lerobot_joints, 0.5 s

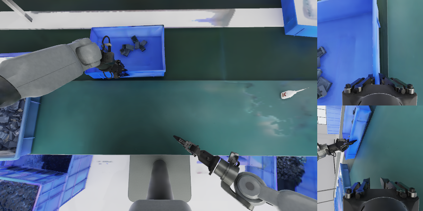R joints -33 6 -65 130 132 13 -18, 274 -72 110, 52 75 -40, -23 -33 -91, 27. L joints 147 61 -74 -60 -52 4 37, 630 187 38, 20 -33 -92, -98 -3 -20, 11. Camera 290 3 710, 22 1 -97, 0 -100 -1
{"right_j1.pos": -32.6, "right_j2.pos": 5.7, "right_j3.pos": -65.4, "right_j4.pos": 129.6, "right_j5.pos": 132.2, "right_j6.pos": 12.8, "right_j7.pos": -17.7, "right_grip.pos": 31, "left_j1.pos": 147.5, "left_j2.pos": 61.1, "left_j3.pos": -74.1, "left_j4.pos": -60.2, "left_j5.pos": -51.7, "left_j6.pos": 4.2, "left_j7.pos": 37.3, "left_grip.pos": 12}

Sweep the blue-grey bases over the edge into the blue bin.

{"right_j1.pos": -32.6, "right_j2.pos": 5.7, "right_j3.pos": -65.4, "right_j4.pos": 129.6, "right_j5.pos": 132.2, "right_j6.pos": 12.8, "right_j7.pos": -17.7, "right_grip.pos": 29, "left_j1.pos": 149.2, "left_j2.pos": 61.8, "left_j3.pos": -74.6, "left_j4.pos": -58.3, "left_j5.pos": -51.6, "left_j6.pos": 3.1, "left_j7.pos": 36.9, "left_grip.pos": 0}
